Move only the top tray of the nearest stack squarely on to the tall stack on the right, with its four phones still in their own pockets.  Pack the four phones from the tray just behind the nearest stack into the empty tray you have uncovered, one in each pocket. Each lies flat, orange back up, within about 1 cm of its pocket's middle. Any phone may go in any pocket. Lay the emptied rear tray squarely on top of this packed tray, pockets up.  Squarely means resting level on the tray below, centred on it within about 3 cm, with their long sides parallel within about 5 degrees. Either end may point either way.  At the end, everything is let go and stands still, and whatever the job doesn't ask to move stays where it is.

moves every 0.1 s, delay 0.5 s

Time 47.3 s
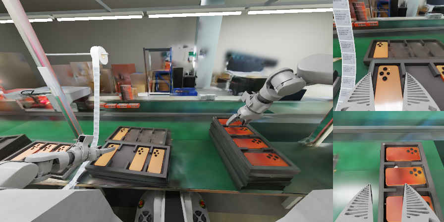C527 R611593385504588547600499494086e635523272 L402629375511561579599500485089e392563226 E500527

L490496573502498500500e513501566
L494498570502498499500
L494495556503499499500
L496493542503499499500
L498494523
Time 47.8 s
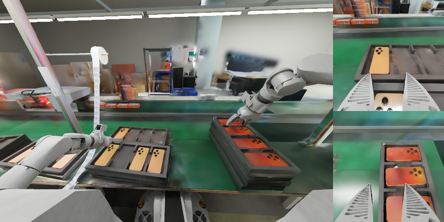C527 R611593385504588547600499493086e635523272 L403634403509564576599500488089e391566255 E500527

L502493510
L502495503
L502497502
L502497502
L502497502
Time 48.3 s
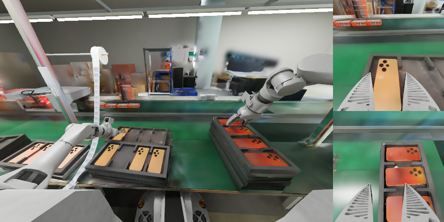C526 R611593385504588547600499493086e635523272 L400637429507563577600500491089e397565280 E500527

L502498501
hold
hold
L500504506500502500500
L498509511500504500500
